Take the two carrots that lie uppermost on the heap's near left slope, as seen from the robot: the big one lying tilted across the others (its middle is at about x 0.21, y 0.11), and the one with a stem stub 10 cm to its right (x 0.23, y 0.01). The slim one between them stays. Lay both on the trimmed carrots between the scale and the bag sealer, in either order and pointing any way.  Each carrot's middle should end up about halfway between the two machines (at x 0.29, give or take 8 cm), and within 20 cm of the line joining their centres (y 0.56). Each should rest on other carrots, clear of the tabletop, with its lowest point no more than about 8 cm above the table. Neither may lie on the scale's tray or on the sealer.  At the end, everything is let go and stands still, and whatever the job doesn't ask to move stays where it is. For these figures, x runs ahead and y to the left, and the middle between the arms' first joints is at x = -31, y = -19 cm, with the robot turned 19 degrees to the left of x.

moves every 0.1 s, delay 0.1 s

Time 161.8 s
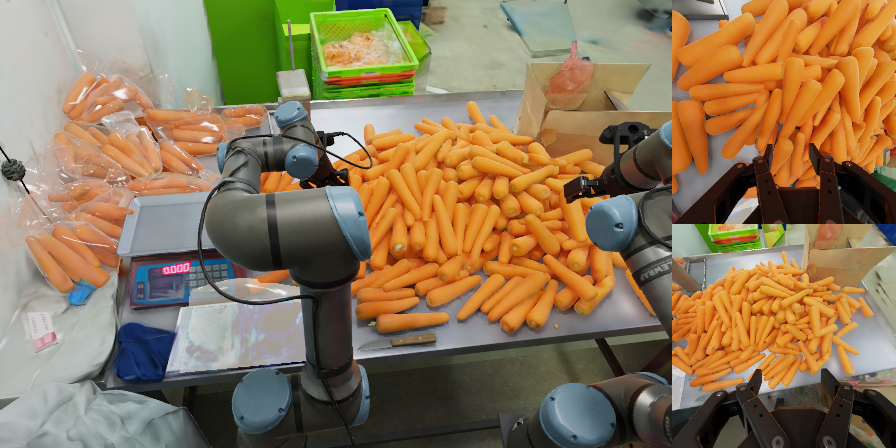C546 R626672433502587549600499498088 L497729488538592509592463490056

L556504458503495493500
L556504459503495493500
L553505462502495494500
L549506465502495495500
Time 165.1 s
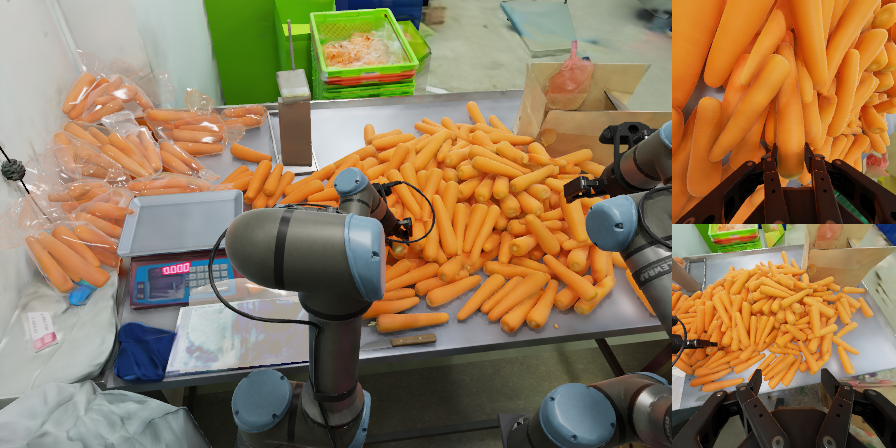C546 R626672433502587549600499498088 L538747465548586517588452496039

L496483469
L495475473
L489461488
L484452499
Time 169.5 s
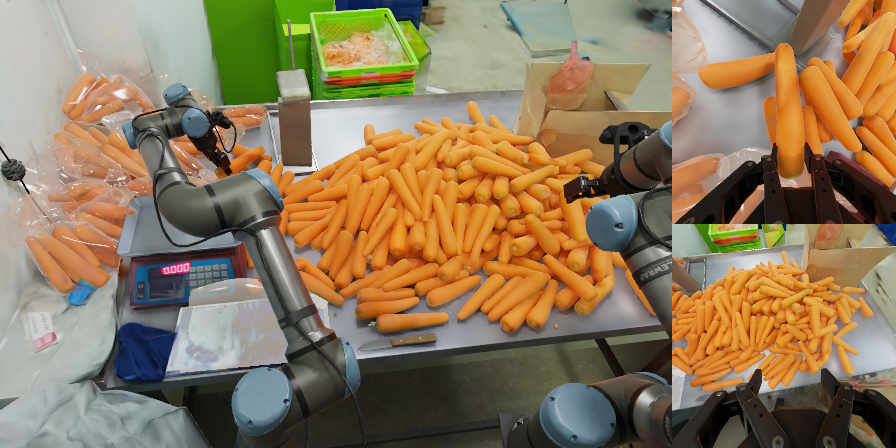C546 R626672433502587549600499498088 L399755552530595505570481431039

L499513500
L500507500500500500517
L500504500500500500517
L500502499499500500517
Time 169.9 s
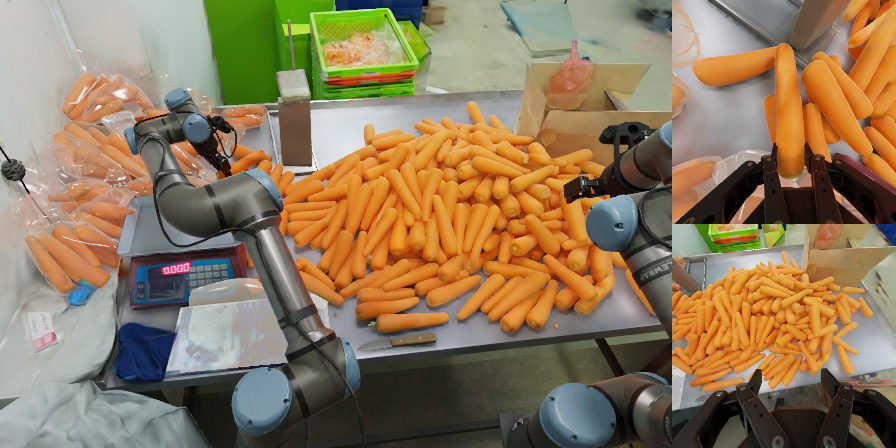C546 R626672433502587549600499498088 L398759552530595505570481431041

L500501500500500500514
hold
hold
L500498500
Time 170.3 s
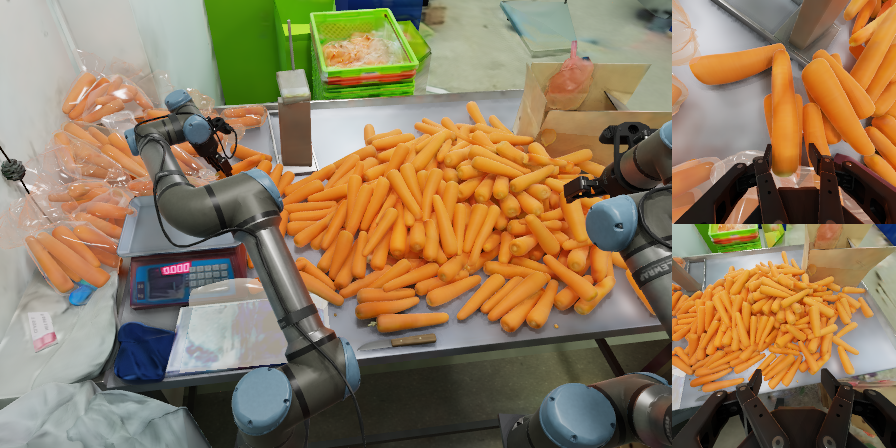C546 R626672433502587549600499498088 L398760551530595505570481431056

L500498500
hold
hold
hold
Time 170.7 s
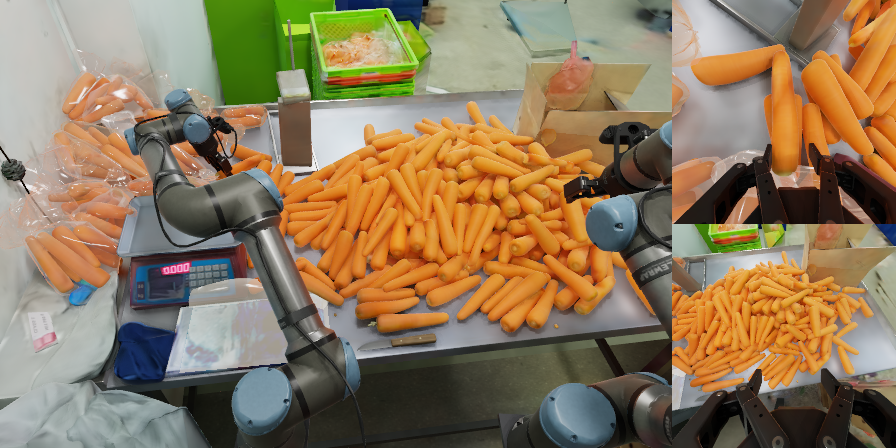C546 R626672433502587549600499498088 L398759551530595505570481431056

L499491500
L497482499
L497468495
L497461491
L502454480500500500517
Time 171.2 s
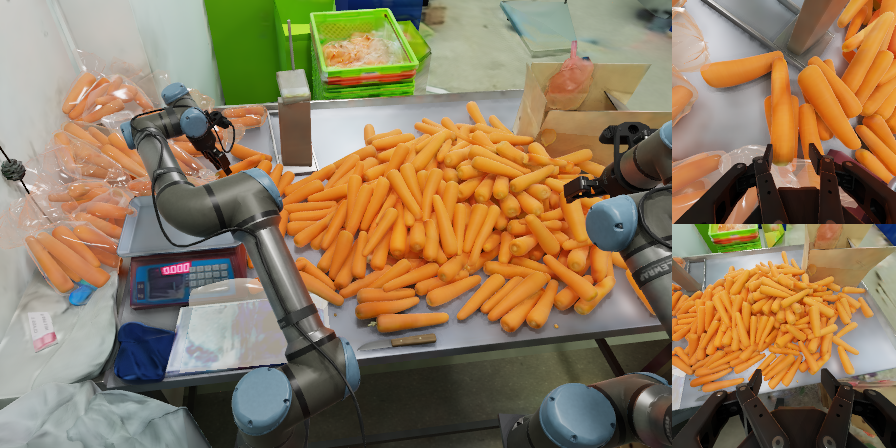C546 R626672433502587549600499498088 L398752550530595505570481431056

L506453471500500500517
L509457466500500500527
L508462470500500501514
L505473478500500501514
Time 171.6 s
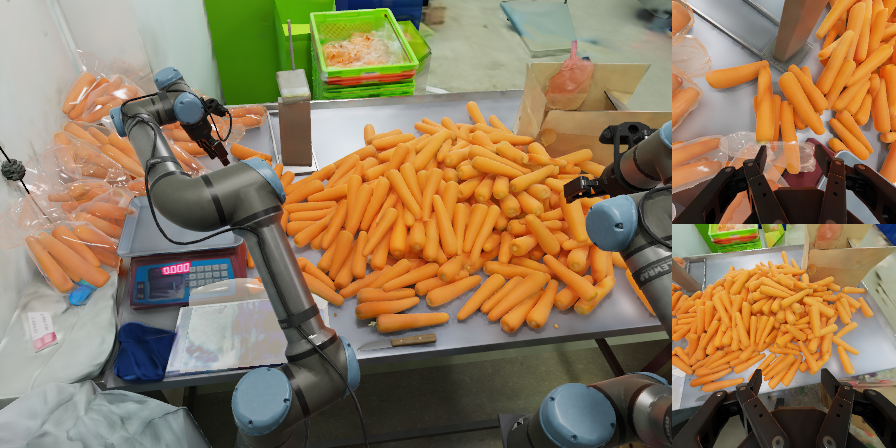C546 R626672433502587549600499498088 L400734539530595505570481431083

L504481485500500500505
L501492493
L501497497
hold
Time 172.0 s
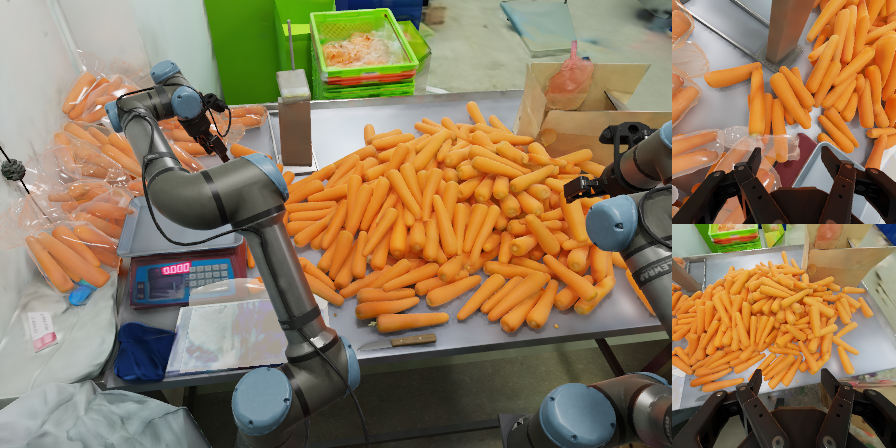C546 R626672433502587549600499498088 L401729536530595505570481431087

hold
hold
hold
hold
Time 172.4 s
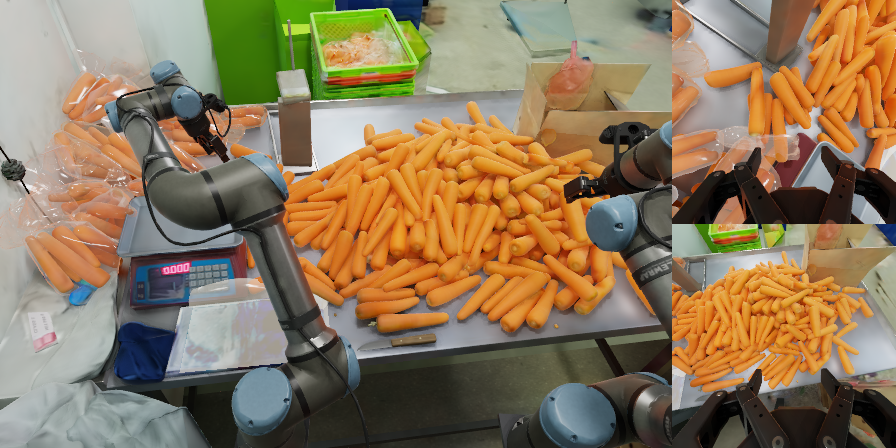C546 R626672433502587549600499498088 L401729536530595505570481431087

hold
hold
hold
hold
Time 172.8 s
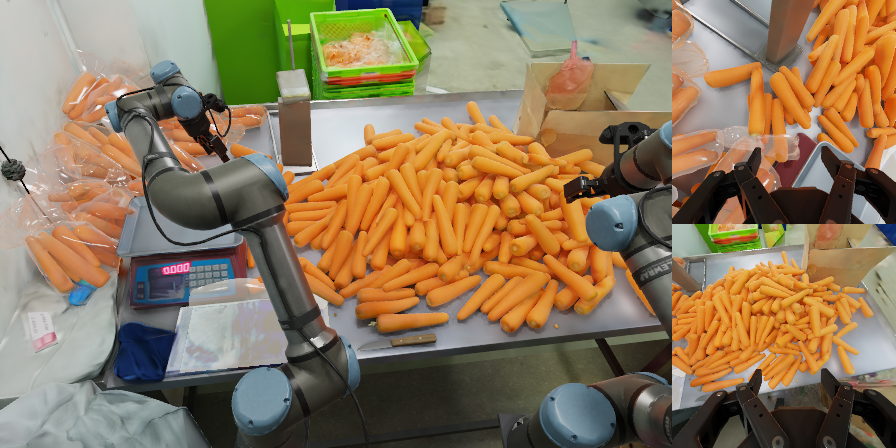C546 R626672433502587549600499498088 L401729536530595505570481431087

hold
hold
hold
hold
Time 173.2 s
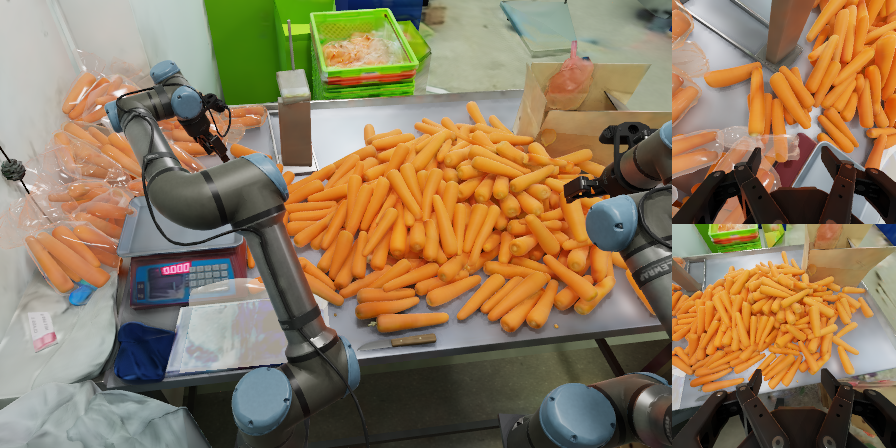C546 R626672433502587549600499498088 L401729536530595505570481431087

done
